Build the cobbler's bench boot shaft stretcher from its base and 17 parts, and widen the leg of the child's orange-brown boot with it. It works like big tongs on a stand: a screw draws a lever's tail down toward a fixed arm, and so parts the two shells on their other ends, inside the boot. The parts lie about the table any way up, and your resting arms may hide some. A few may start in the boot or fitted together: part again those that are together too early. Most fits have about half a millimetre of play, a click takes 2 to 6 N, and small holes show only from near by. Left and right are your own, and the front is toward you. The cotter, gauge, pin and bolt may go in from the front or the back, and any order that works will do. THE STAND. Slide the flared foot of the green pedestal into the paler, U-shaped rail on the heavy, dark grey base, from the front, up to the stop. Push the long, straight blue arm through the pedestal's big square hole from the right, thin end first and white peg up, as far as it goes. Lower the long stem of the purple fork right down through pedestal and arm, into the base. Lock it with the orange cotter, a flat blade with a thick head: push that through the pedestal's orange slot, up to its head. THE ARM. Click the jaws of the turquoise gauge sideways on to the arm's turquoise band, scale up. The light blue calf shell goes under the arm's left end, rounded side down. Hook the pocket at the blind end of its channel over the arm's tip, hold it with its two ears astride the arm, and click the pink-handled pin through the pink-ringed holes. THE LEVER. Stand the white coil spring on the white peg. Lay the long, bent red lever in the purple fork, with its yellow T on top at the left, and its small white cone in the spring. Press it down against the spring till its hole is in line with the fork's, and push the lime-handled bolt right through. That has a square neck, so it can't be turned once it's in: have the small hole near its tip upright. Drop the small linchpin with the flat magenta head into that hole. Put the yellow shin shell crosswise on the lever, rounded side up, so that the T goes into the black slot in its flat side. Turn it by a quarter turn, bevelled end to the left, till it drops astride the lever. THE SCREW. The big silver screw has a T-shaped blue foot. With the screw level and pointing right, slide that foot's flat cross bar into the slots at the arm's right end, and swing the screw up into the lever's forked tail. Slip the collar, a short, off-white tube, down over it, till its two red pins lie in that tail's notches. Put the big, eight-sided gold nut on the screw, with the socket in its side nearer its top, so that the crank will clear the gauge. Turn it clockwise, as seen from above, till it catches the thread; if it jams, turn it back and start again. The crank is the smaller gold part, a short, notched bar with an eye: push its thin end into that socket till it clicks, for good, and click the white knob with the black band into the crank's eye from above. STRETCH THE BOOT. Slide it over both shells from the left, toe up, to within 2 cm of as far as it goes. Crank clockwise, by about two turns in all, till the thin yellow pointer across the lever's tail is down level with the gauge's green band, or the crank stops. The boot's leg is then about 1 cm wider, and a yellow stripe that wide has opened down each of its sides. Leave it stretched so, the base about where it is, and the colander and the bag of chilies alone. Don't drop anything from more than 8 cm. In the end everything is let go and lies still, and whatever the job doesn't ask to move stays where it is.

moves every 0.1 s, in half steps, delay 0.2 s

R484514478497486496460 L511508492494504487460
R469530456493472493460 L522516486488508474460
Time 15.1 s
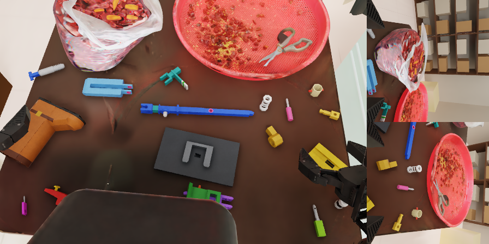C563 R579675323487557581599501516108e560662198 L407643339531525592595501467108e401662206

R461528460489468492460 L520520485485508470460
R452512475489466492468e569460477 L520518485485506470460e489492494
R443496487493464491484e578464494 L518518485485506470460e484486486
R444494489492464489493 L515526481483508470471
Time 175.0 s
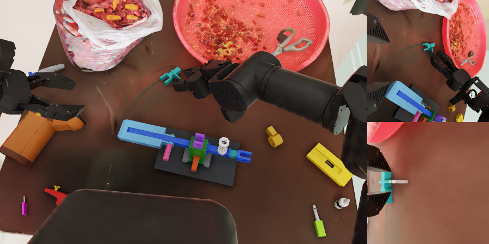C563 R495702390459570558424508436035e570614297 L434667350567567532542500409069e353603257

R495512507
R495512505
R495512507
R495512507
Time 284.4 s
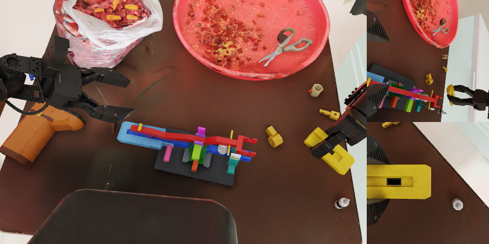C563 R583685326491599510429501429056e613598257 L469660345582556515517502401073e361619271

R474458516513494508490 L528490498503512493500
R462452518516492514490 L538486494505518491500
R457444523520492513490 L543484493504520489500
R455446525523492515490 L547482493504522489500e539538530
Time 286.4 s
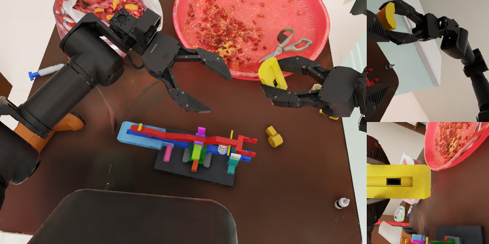C563 R543644351428541556448521417056e618598237 L519641334584523450446529421073e415639303

R465482493521492529490
R464484477520494527490
R462482465520494527490
R466488449518494525490
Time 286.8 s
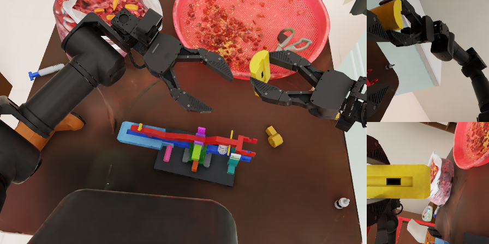C563 R535638351419515556448525418056e618601239 L519641334584523450445529421073e416639303

R469490442516494522490
R473492442511496519490
R485496466506498511490
R487498472505498507490 Le492492503
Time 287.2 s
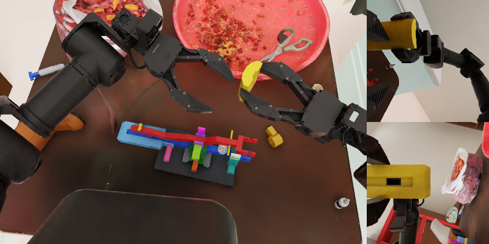C563 R529633341416493553447528420056e617603239 L520641334584523450445529421073e416638303

R487492470507498509490 Le492492503
R487494468506498509490 L496504503
R488496474505498507490
R491496479505498507490
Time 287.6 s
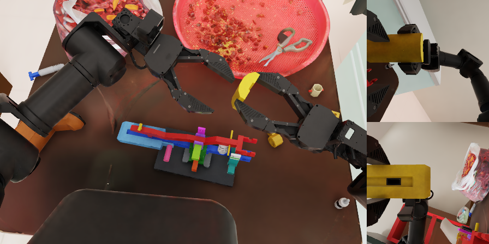C563 R526632334416485552446529421056e617604238 L520641333583524450445529422073e415638303

R494496485503500506490
R494500489501500504490
R494496487503500504490
R494496487503500504490
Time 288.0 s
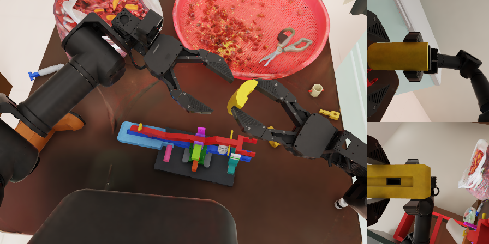C563 R524631330416480550446529421056e617605239 L520641334583524450445529422073e415638303

R494496487503498506490
R496498490
R497502496
hold
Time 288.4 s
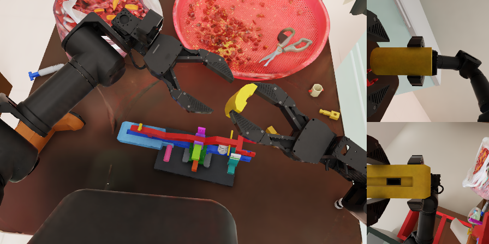C563 R523630328416477549446529421056e617606239 L520641334583523450445529422073e415638303

hold
hold
L515504494
L524506488500498498500
L527506482
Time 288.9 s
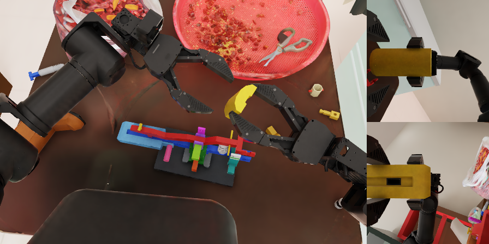C563 R523631328416477549445529421056e617606239 L520641334584524450445529421073e415638303

L516506485
L516504485
L516504487
L516504485
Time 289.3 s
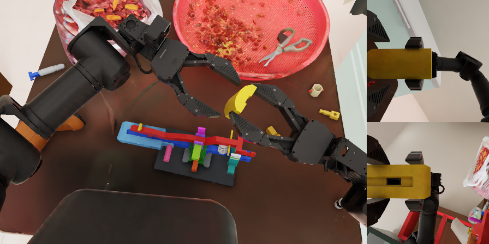C563 R523630328416477549445529421056e617606239 L523642332584523451446529421073e416639303

L514504488
L514504488
L514504488
L513502490
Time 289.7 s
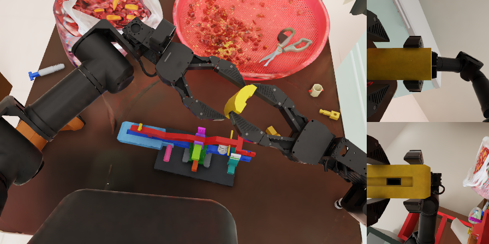C563 R523630327416476549445529421056e617606239 L526643330584523451447529421073e417639302

L509502493
L505500493
L503500495
L503500495
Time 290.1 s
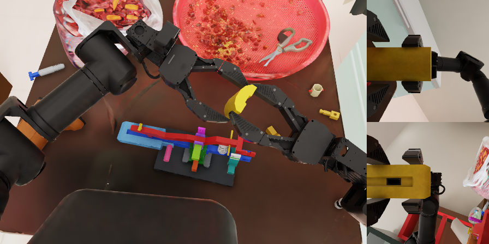C563 R523630327416476549445529421056e617606239 L528643330584523451446529421073e418640302

L503502495
L503502495
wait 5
L500498500500500500471
L500498500500500500471
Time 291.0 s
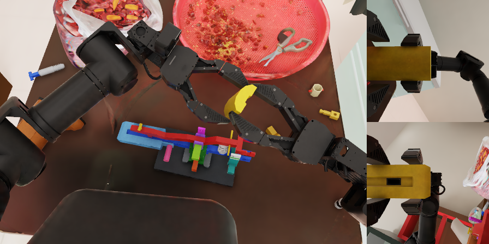C563 R523630327416476549445529421056e617606239 L528644329584523451446529421073e418640302

L500498500500500500478
L498500502500500500489
L498500502500500500489
L500498502500500500489
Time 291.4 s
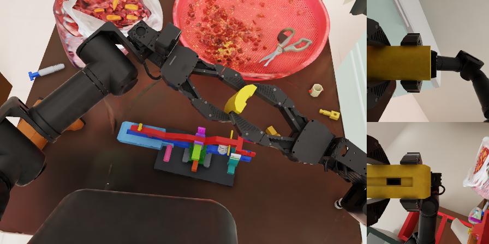C563 R523630328416476549445529422056e617606239 L528644329584523451446529421056e418640302

R500498500500500500514 L500498502
R500498500500500500512 L498500500
R527506490498500502509 L486506502509504505490
R556516481496502503500 L473514506516510510490
R568526481492504501500 L469514511518512511490
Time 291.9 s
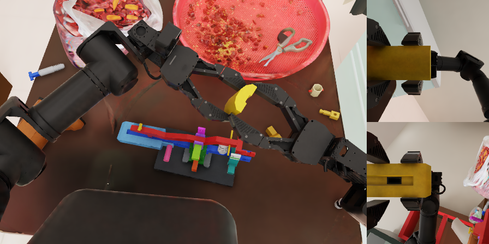C563 R524630327416476549446529421065e617606238 L528644329583524450445530422056e418639303

R556518511481508511500 L463518512523514515490
R547510541473510518500 L459520509527516516490
R532508552471510521500 L455520511527518516490
R525504555471510521500 L451522512527518516490
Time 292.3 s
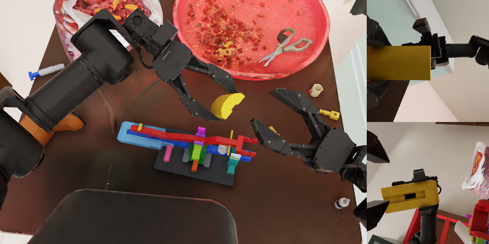C563 R535632327420475554441518421066e618605235 L521648330575539447435535433056e418635305

R518504548471508521500 L455520513527516516490e495458517
R517500544473508522500 L455522511527518516490e491456518
R514500536471508523500 L450526514527518518490
R511502533471508523500 L452524514527518518490
